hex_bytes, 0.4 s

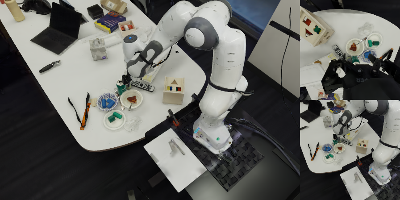R -96 1024 804, 0 100 0, -81 0 -59, 88. Camera 1274, 0 83 55, 100 0 0

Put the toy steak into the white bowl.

7FC7FC7FC800800800000
